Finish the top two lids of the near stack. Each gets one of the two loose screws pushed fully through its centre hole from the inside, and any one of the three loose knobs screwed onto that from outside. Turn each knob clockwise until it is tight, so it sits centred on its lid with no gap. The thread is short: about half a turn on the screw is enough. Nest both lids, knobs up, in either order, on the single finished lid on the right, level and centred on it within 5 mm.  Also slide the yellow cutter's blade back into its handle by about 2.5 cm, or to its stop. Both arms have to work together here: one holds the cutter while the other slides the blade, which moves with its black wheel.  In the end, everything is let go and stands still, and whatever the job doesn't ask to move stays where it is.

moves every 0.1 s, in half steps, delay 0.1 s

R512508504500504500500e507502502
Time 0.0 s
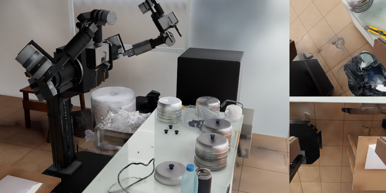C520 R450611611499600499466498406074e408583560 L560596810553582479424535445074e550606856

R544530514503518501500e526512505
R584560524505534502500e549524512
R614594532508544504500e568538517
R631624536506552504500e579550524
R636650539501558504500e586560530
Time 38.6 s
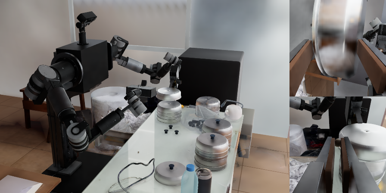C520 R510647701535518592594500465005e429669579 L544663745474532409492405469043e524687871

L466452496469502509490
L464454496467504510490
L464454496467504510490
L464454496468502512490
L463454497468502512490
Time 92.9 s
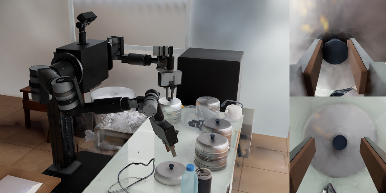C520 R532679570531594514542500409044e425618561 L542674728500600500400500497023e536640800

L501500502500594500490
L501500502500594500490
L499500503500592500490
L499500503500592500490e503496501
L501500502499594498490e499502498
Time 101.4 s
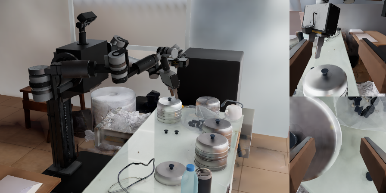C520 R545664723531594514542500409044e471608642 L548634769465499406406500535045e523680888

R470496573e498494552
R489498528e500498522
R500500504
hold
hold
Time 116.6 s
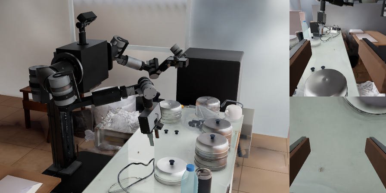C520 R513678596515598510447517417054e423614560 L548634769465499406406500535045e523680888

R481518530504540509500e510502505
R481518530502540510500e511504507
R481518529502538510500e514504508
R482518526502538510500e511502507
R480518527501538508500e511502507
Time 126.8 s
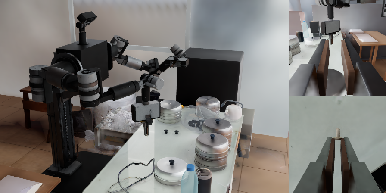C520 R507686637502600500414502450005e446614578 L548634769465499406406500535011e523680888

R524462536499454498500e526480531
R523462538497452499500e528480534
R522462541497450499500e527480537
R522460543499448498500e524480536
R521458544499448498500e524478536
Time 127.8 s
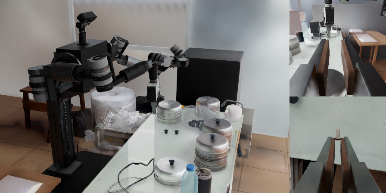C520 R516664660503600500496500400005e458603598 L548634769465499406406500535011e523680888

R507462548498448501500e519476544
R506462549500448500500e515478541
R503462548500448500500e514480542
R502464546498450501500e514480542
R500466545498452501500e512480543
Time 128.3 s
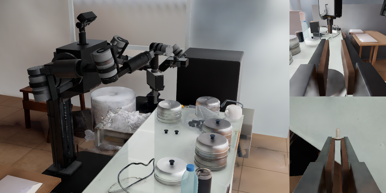C520 R517655671502600500540499409005e462598608 L548634769465499406406500535011e523680888

R497468544498452501500e510480539
R496470542498454501500e508482538
R496472540500458500500e507484536
R495474538500460500500e506484532
R496476534499462503500e506484534
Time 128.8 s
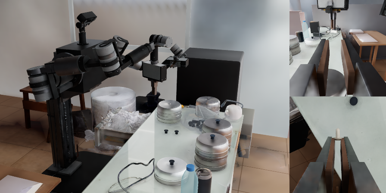C520 R516647683501600500577499436005e465593619 L548634769465499406406500535011e523680888

R495478532499466503500e506486532
R494482530500470500500e503488526
R495484526500472500500e502490523
R495486521500476500500e501492521
R494488519500482500500e503492518
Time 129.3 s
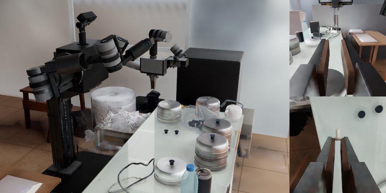C520 R515643689501600500590500457005e465590625 L548634769465499406406500535011e523680888

R496490517500484500500e502494516
R498494511500488500500e500496513
R500496504e501496508
Re500498504
hold
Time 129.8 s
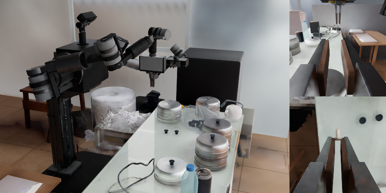C520 R514641691500600500594500465005e465589627 L548634769465499406406500535011e524680885

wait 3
L499506479e504502488
L494520421504498505500e515510454
L479534352507496506500e524518410
L450538303504498505500e527520377
L416530282e523516357
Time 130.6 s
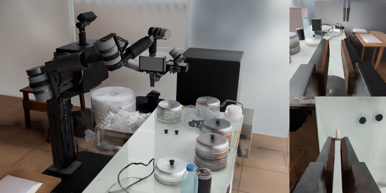C520 R514641691500600500594500465005e465589627 L541641734468501405405495532011e527683867

L389518288499504498500e515508351
L374504317498506494500e506502363
L384492362495506493500e500496391
L421492421495504493500e497496435
L468496471e497498475
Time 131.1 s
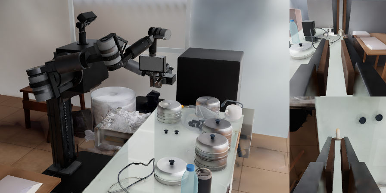C520 R514641691500600500594500465005e465589627 L517642698465500406406500535011e529684842

L492498495
hold
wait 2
L501500497
L500500496
L498500494
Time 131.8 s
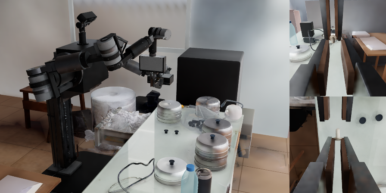C520 R514641691500600500594500465005e465589627 L516642697465500406406500535011e529684839

L500500494
L500500496
L499500496
L500500496
L500500496
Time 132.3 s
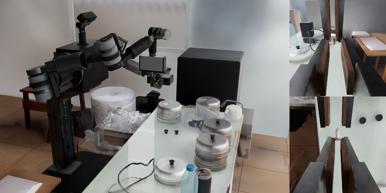C520 R514641691500600500594500465005e465589627 L516642696465500406406500535011e529684838

L500500494
L500502494
hold
L499500498
L499500498
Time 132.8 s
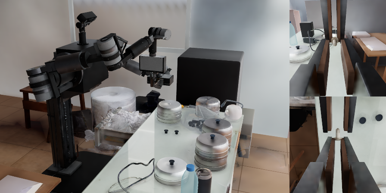C520 R514641691500600500594500465005e465589627 L516642695465500406406500535011e529683837

L499500496
L499500496
hold
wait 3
L499500498500500500495
L499500498500500500495
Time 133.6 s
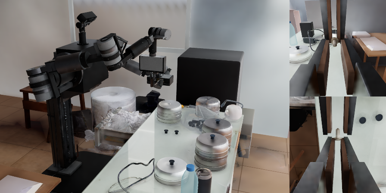C520 R514641691500600500594499465005e465589627 L516642694465500406406500535005e529683837

L500500500500500500495
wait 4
L500500500500500500505
hold
hold
hold
R501500502500500500514
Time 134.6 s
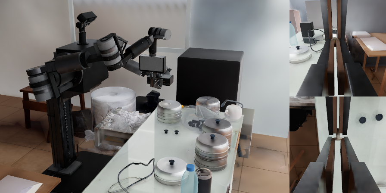C520 R514641691500600500594500465009e465589627 L516642694465500406406500535002e529683837

R501500502500500500505
hold
hold
hold
R500500500500500500505
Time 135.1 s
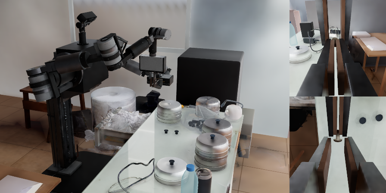C520 R514641691500600500594500465014e466589627 L516642694465500406406500535002e529683837

R500500500500500500505
hold
hold
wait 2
R500500500515500494500
R500502500530500489500
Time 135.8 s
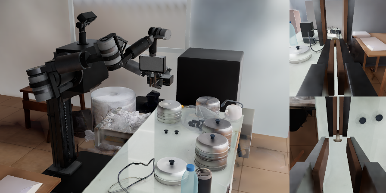C520 R514641692504600508594499465017e464592620 L516642694465500406406500535002e529683837

R498502494534500489500
R498502494534500489500
R499502496534500487500
R499502496534500487500
R498502494534502489500
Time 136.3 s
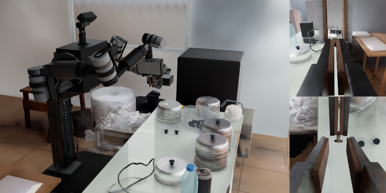C520 R514641692514592537594499466017e460604601 L516642694465500406406500535002e529683837

R498502494534502489500
R500502494532500488500
R500502494532500488500
R499502496534500489500
R497502497534500489500
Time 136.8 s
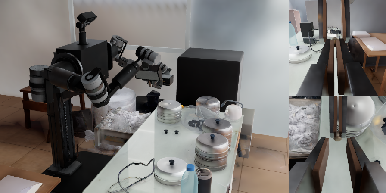C520 R514641691525571566594500465017e449624583 L516642694465500406406500535002e529683837

R498502494534500487500
R498502494534500487500
R499504496534500489500
R499504496534500489500
R498504494534500489500
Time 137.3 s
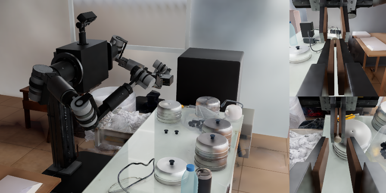C520 R514640691532542585594499465017e438647575 L516642694465500406406500535002e529683837

R496502495534500489500
R497502497532502488500
R499504496532502488500
R499504496519500495500
R497504499
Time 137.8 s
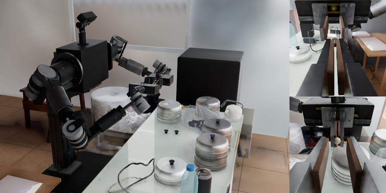C520 R513640690535518592594500465017e429665575 L516642694465500406406500535002e529683837

hold
hold
R501502504
R502502506
R502502506
R501502504
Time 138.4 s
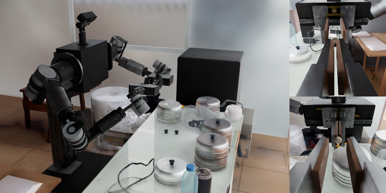C520 R514641691535518592594500465017e429666576 L516642694465500406406500535002e529683837

R501502504
R502502506
R502502506
R501502504
R501502504
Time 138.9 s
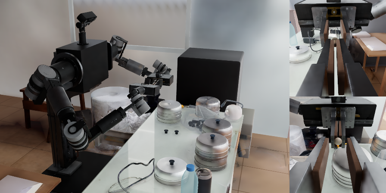C520 R514641692535518592594500465017e429667577 L516642694465500406406500535002e529683837

R501502504
R501502504
R501502504
R502502506
R502500506
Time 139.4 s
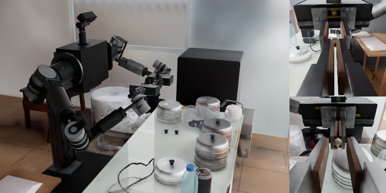C520 R515641693535518592594500465017e430667577 L516642694465500406406500535002e529683837

hold
hold
hold
hold
R500502500500500500489
R500500500500500500489
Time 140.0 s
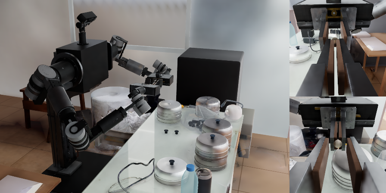C520 R515641693535518592594500465007e430667578 L516642694465500406406500535002e529683837

hold
hold
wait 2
R500500500500500500506
hold
hold
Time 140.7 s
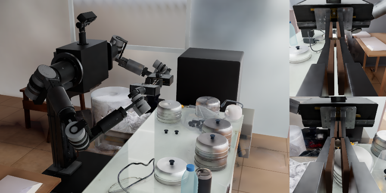C520 R515641693535518592594500465005e430667578 L516642694465500406406500535002e529683837

hold
L500500500500500500514
L500500500500500500507
hold
hold
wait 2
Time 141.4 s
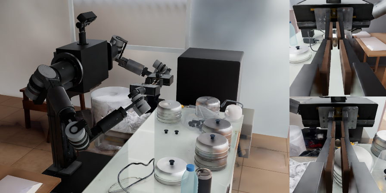C520 R515641693535518592594500465005e430667578 L516642694465500406406500535008e529683837

hold
L500500500500500500508
L500500500500500500508
hold
hold
hold
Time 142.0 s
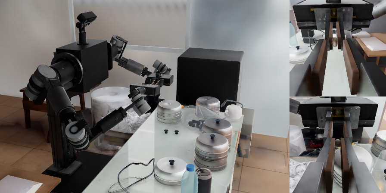C520 R515641693535518592594500465005e430667578 L516642694465500406406500535015e529683837

hold
L504484511500500500521
L508470522500500500521
L512464527500500500526
L512464527500500500520
L506480515500500500507
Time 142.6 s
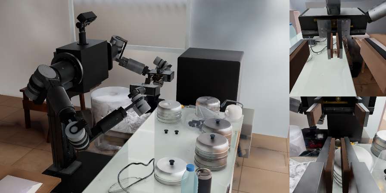C520 R515641693535518592594500465005e430667578 L518635700465500406406500535056e531681839

L501496504
hold
hold
L503502503501500502500e499502503
L510508509505498509500e499504509
L522518518511498517500e498506518
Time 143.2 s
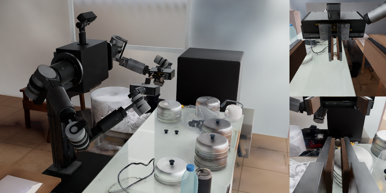C520 R515641693535518592594500465005e430667578 L519636702465501406406494535056e532680842

L532526529515496522500e497508527
L539534537519494529500e496508534
L543540546523494534500e496510540
L548546555525492540500e493510545
L551550562527490543500e492510552
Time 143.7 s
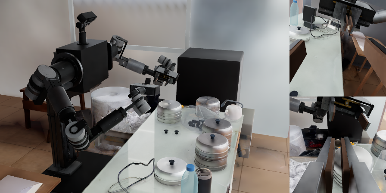C520 R515641693535518592594500465005e430667578 L530646714469511406412458524056e530682852

L551552568529488545500e491508555
L551554573531486548500e489508555
L548554578532484550500e487508556
L545552581531484548500e487506556
L542550583528484547500e485504557
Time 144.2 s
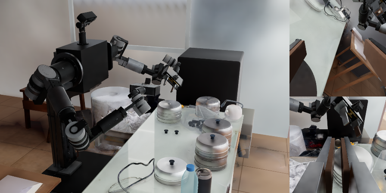C520 R515641693535518592594500465005e430667578 L542659732473524407437423498056e528684865

L535548583528482547500e484504555
L529546579527482543500e483502551
L526540576524484540500e483500547
L521534569522484535500e486500542
L516530560519486529500e488500537
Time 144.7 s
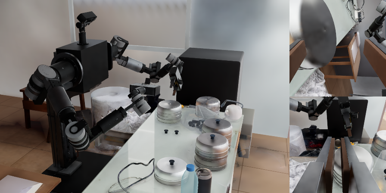C520 R515641693535518592594500465005e430667578 L550671754475537411477408468056e524685878

L512524549515488524500e490498529
L509516535511490517500e491500521
L503508520506496511500e496500512
L501502508e500500504
L503500501
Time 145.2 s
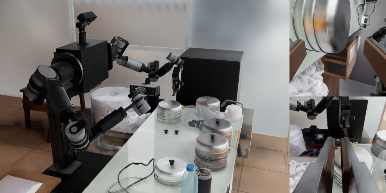C520 R515641693535518592594500465005e430667578 L551674761475541412489409461056e522684883

hold
hold
hold
R495506508 L498506494
R487512518 L496512489
R484516521 L494514485
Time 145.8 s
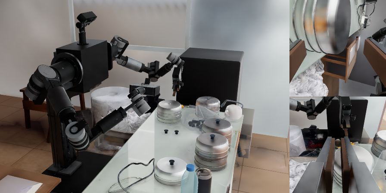C520 R513643696535518592594500465005e430668578 L551676759476541412489409461056e522685882

R486516520 L494514485
R486514520 L495514487
R486514520 L495514487
R486514520 L495514487
R490510514 L496510491
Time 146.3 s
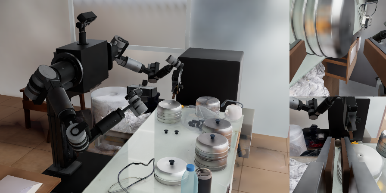C520 R510646701535518592594500465005e429670579 L550679756475541412489409461056e521687880

R496504506 L496512489
L494516483
L494516483
L494514485
L494514485
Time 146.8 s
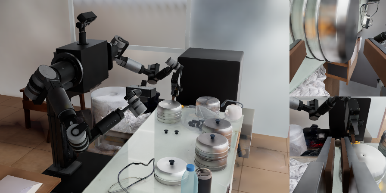C520 R510647701535518592594500465005e429670579 L548683752476541412489409461056e520689877

L495514487
L496510491
L496506491
L498506488
L498506488
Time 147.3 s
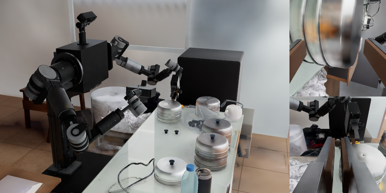C520 R510647701535518592594500465005e429670579 L548685749475541412489409461056e520690875

L496504491
L496502491
L497502493
L497502493
L498504494
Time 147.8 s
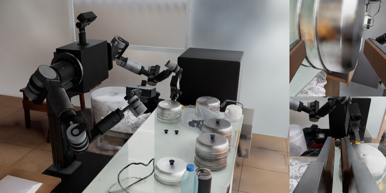C520 R510647701535518592594500465005e429670579 L547686746475541412489409461056e520690874

Re500490494 L498504494
Re500490494 L498502494
L498502494
L500502496
L500502496
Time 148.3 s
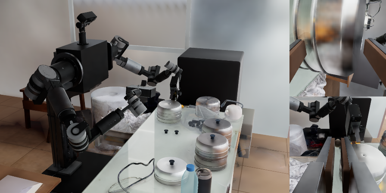C520 R509647701535518592594500465005e429669579 L547686745475541412489409461056e520691873

L499502496
L499500496
L499500496
L498502494
L498502494
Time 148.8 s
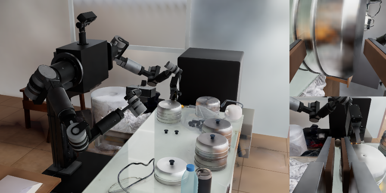C520 R509647701535518592594500465005e429669579 L546686744475541412489409461056e520691872

L499502496
L499502496
hold
hold
hold
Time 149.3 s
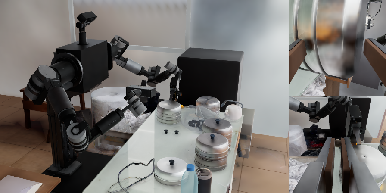C520 R509647701535518592594500465005e429669579 L546687743475541412489409461056e520691872

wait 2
L500500500500500500460
L500500500500500500460
L500500500500500500460
L500500500500500500460
L500500500500500500460
